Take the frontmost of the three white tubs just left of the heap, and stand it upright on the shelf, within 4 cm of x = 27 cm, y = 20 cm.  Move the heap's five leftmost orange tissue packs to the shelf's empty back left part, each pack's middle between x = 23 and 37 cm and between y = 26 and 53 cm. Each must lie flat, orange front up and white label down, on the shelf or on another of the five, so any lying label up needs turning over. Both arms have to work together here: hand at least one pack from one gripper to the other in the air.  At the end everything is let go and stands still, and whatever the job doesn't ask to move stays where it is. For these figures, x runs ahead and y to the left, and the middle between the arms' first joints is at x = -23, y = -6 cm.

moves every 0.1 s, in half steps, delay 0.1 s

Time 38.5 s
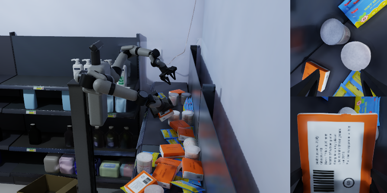C519 R529658634541566563584445503082e425606593 L548648746555584495437537432059e460602795

R532490559520506480490 L495466432474504503500
R532492559522506480490e490660499 L493466432472504503500
R537482567522504480490e507636513 L493464432472506501500
R543462566521502474490 L494466436472506501500
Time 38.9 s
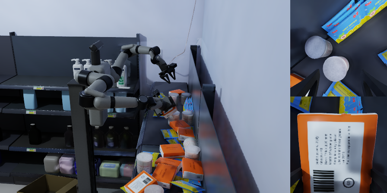C519 R536658646551551569576435491082e424627592 L546642733552583478434522428059e461601793

R542464562519504474490 L493466434470506501500
R544468558522506476490 L491468433470508501500
R542472558522506478490 L489468433470510501500
R542472556522506476490 L487470435468510503500
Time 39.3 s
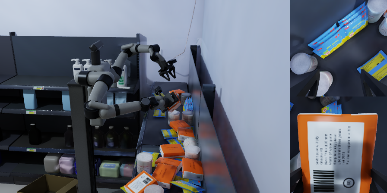C519 R542654657557536574567428483082e428642596 L545636722550577461431509428059e461601793

R543472552520506476490 L487472435468510503500
R543474552520506478490 L487470435468510501500
R540472554520504478490 L489474435472510501500
R534470553518504478490 L492482439474510503500
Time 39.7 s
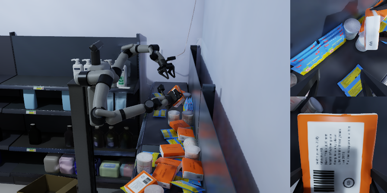C519 R551649670564515575554422469082e435654605 L542627707546565440425492434059e462604792

R521480532513502487490 L496502462484506506500
R507476525507502491490 L503526472493502507500
R500476524503502494490 L509520469494502503500
R498478524503504494490e505514514 L510514463
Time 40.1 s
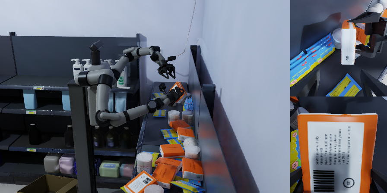C519 R553646676566507575549421464082e439659610 L542629700542561433423484438059e465609790

R497478526503502494490e504516516 L509512469496502498500
R498484518 L508508475
R499494512 L506510483
R499494510502502498490 L509508485
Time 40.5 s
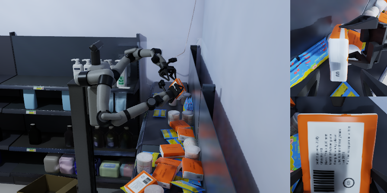C519 R552643681566504575548420463082e440660611 L543630695541559431422483440059e468609788

R499492508 L509506489498500500500
R499492508 L509508489
R499492508502502496490 L509506489
R501492506 L505506487
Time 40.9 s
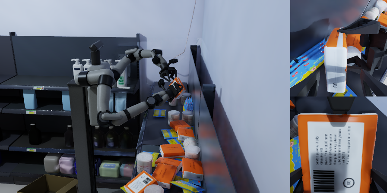C519 R552642683566503575547420462082e440661612 L544631693541559430422483439059e469609787

R500494502 L503504492498500498460
R502496500 L504504496498500500460
L500502496498500500460
L493504489500502502472
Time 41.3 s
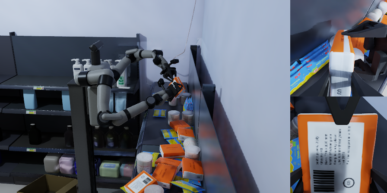C519 R552641684566503575547420462082e440661612 L546632694543558431423483438029e469610786

L493504489500502502473
L493504489498502502473
L493502491
L493502491
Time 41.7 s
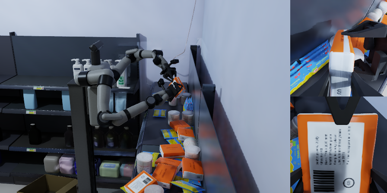C519 R552641684566503575546420462082e440661612 L546632694543559431424483438029e469610786

R500496500 L493502491
L493502493
L493502493
L493502493
L493502493
L493502493
L493502493
L493502495
L493502495
L493502495
R498498498500498502514 L493502493
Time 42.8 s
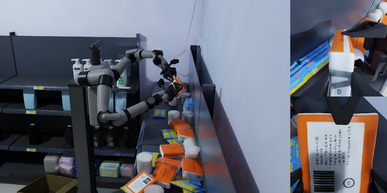C519 R552641683567503574546420462082e440661612 L546632694543558431424483438029e469610786

R496498496498498502509 L493502495
R484500485493496507508 L493502495
R475502476489496509500 L496502496
R474508458485496510500 L507502511506498497490
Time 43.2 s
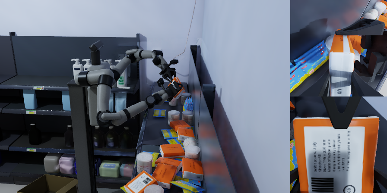C519 R550640682565506575548420464089e439659610 L543631690540557428421481441029e470610786

R475520448481496514500 L515506525508494497490
R485524449481496514500 L519510544518490498490
R492524459483496514500 L522510560526486497490e492470505
R498524464483496514500 L528510576532484497490e490458505
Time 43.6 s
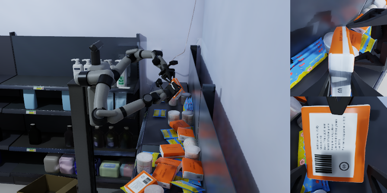C519 R547642674563517576554421472090e435653604 L543635693539563433423483439028e470609786

R501526468483494514500 L526488574533486491490
R505526465481496514500 L526484580537484490490
R503524470480494516500 L526492582537484492490
R503522472480494516500 L527500584538486494490
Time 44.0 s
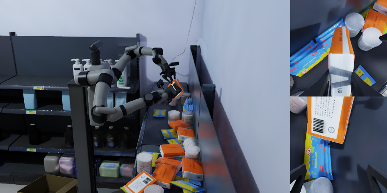C519 R547645669559529575561423482090e436648601 L546638707544576453428498431028e469602786

R503522470480494516500 L529498584538486494490e493458495
R501524472480494518500 L528492582535488492490e493456495
R501524472478494518500 L524490580537490490490
R501522472478496518500 L522490576535492490490
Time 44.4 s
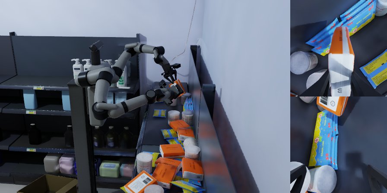C519 R548647664553544573568427495090e438643600 L549642722546585476433516427028e469596785

R503522470480496516500 L522496580535492492490
R501524470480496516500 L520502580533494493490
R503526468478496518500 L520500578533494491490
R501522472478494518500 L518500579531496491490
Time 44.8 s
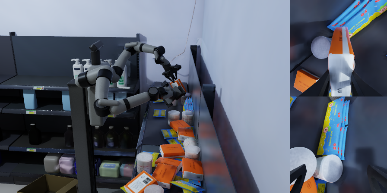C519 R549651659545558568575435505090e441638599 L552644736549587498436534431028e468594784

R503520468478494516500 L520498580529496491490
R501520472480494516500 L518500581527498491490
R501520472480494516500 L516504581527498491490
R501518470480494516500 L512506581525498491490
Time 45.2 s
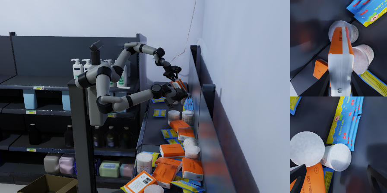C519 R550654653535573559582446517090e445633600 L555647751553583517438552441028e467594786

R501518470480494516500 L512508581525498489490
R499518472480494516500 L512504579523500488490
R499518472480494516500 L516500579522502484490
R499518472480494516500 L516498577520504484490
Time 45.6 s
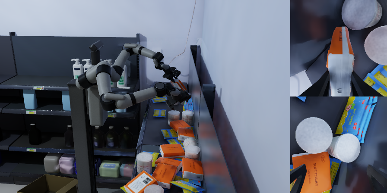C519 R551657649527581551586455526090e449630602 L556652764556577529440562450028e464596790

R501518470480496516500 L518498575518504482490
R499518470480496516500 L516496575516504482490
R499518470480494518500e524462514 L516498575516504480490
R499518470480494518500e524456516 L515498573516504480490
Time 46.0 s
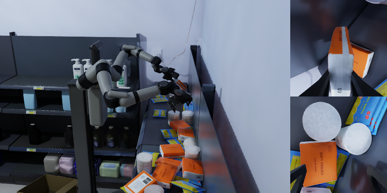C519 R551660644517590541589468533090e454627605 L557655779563568536443573461028e460600796

R501510468480494516500 L515498573516504478490
R503506468479494514500 L515504565514504478490e469552529
R501514470480496516500 L514508557512504481490e470556525
R496514482487498511500e513462513 L509506533507502487490
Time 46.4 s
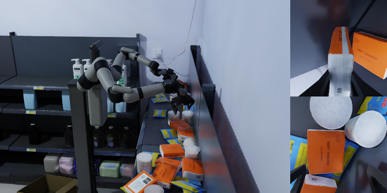C519 R552662639507595529590481540090e459621608 L560657791572556541451583472028e455607801

R493526489491498509500e509464511 L502522522
R496526484491498507500 L505522514
R500526476491500507500 L506522516503498494490
R496528482491498509500 L505516514503498494490
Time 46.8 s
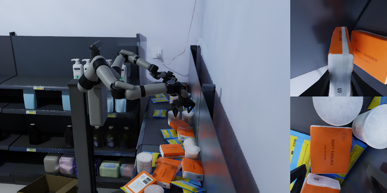C519 R552667638501597523590489542090e462617611 L559664794573555541452584473028e453612802

R493526491493498509500e512480515 L507508511503500494490
R493524489493498507500e509472513 L509502511503500494490
R499510488494500505500 L507500511
R501502490 L505502512
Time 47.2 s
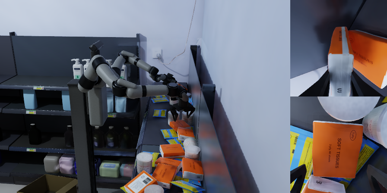C519 R552673636496598518590495544090e464615614 L559668794574553541453585474028e454614802

R497510492496500504500 L505504512
R495518486494500505500e507484511 L505506512
R493518489495500507500e507480513 L503508512
R495504490 L501504510e494514503
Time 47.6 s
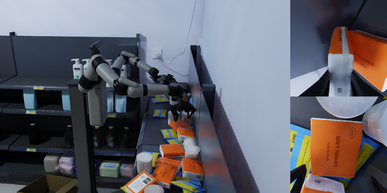C519 R551675635494599515589498545090e465613616 L560669795575552541455586475028e454615802

R499494494 L501500508
R495498492 L499502510
R495504492 L501496512
R495504492 L501496512
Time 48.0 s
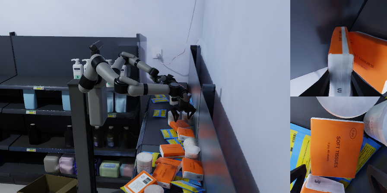C519 R552674636495599515589498545090e466612616 L561669795575552541455586475028e454616802

R495502492 L501496512
R496502496 L501498508
L501498506
L500498504
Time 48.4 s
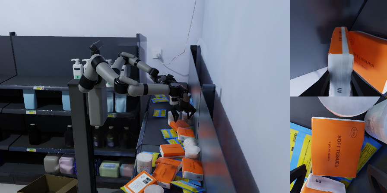C519 R552674635494599515590498545090e466612616 L561669795575552541455586475028e454616802

L500498504
hold
hold
hold
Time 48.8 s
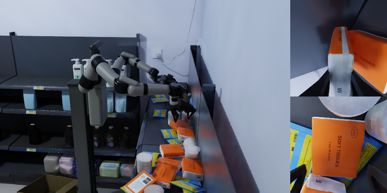C519 R552674635494599515589498545090e466612616 L561669796575551541455586475028e454616802

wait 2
R498504502496506498500
R496508502492512499500
R495510507488516497500
R498504504487518495500
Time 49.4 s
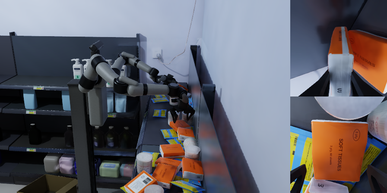C519 R550677636494599511592501538090e465612616 L561669796575551541455586475028e454616802

R502510502492510497500e499482506
R504520498e505490510
R504530498 L500500500500500500527
R504534504 L500502500500500500527
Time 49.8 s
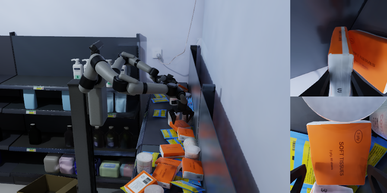C519 R550680636496600508594502534090e464610616 L561669796575551541455586475031e454616802

R501540508 L500506500500500500540
R498544502 L500510498500500500540
R498530500 L500512496500502500531
R500514498 L501512494500502500514
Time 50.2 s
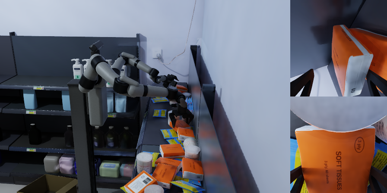C519 R550686637496600508594501534090e465612617 L560670797575551542455586475082e454617802

R502506498498500498460 L497502492
R502506498498500498460 L491496489
R502506498500500498460 L482486482
R502504498500500498460 L474478481
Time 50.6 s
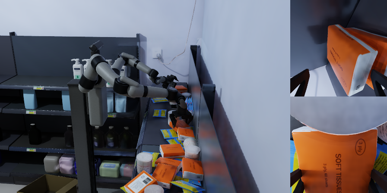C519 R550686637496600508594501534082e465613617 L558672796574552542454585475089e453617802

R500488498500500498460e498484502 L478460482
R500470500e498474502 L480454484
R500442500 L489444487
R504418500 L495436490
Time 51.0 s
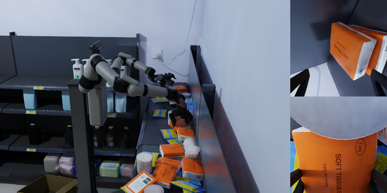C519 R550685638496600508594501534082e465610617 L554666793574552542454585475089e449618804

R503414494 L499436494
R504420500 L499444494
R504450502 L497468494
R502476500 L499488494
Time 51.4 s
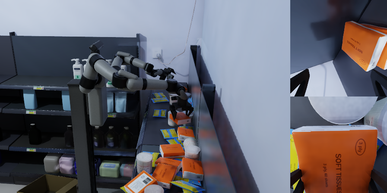C519 R550672637496600508594501535082e463605616 L553656793575551542455586475089e446617806

R500490500 L500500496
R500494500 L500500496
R500494502 L500500496
R498494502 L500500496
R500494502 L500498496
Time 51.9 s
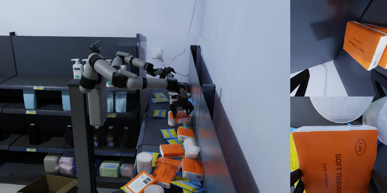C519 R550671637496600508594501534082e463604616 L553655793575551542455586475089e446617806

R500494500 L500498496
R502494500
R502494500
hold
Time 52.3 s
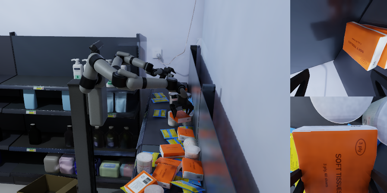C519 R550670637497600508594500534082e463604616 L553655792575552542455586475089e446617806

hold
hold
hold
R500498502 L503500492500502502471
R498498502 L505500485500502504471
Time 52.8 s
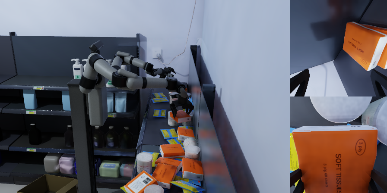C519 R550670637497600508594500534082e463604616 L553655792575552542455586475084e446616806

R498496504502500500490 L509500469499506508482
R497494506 L514494458501510508500
R497492506504500502490 L516496442499514512500
R495490509506502501490e499482506 L519498432499516514500
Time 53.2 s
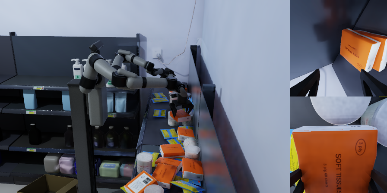C519 R550669638496599510594500534082e463603616 L554655784573557537447582477059e451610803

R495488509506502501490e496480504 L519496428500520516500
R497484508506502499490 L517500428498520516500
R497484514508500499490 L513498428495520515500e522478480
R495482513510502497490 L513494426495520513500e520482482
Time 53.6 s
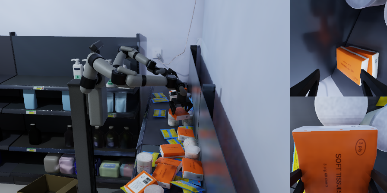C519 R549666640495599515595500533082e462601616 L558653770571565526437576483059e456603799

R494480517510502499490 L509496429495522509500
R494478517510502499490 L503508431493524511500
R496478517510502499490 L499504428493526511500
R494478521512502499490 L496496424493528507500
